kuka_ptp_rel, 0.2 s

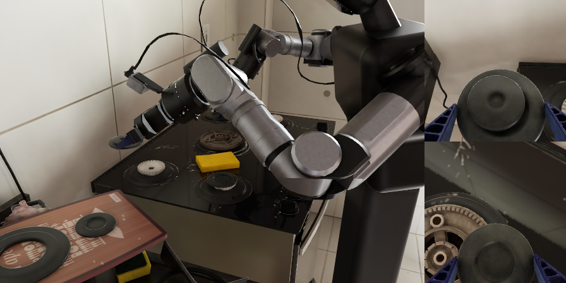R joints -7 -75 -8 -126 -68 71 -67, 402 -338 78, 57 13 -81, 23 -97 1, 69. L joints -58 40 -24 -100 33 74 59, 603 105 168, 80 -24 -55, -29 -96 0, 83. Camera 372 920 521, 4 -91 -40, -100 -4 -1

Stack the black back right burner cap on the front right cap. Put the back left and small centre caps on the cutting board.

R: PTP_REL {A1 -10.18, A2 2.57, A3 9.19, A4 -4.73, A5 3.57, A6 4.65, A7 6.08}
R: GRIP(57.6)
L: PTP_REL {A1 0.71, A2 3.95, A3 3.47, A4 1.23, A5 1.80, A6 0.50, A7 0.50}
L: GRIP(70.3)
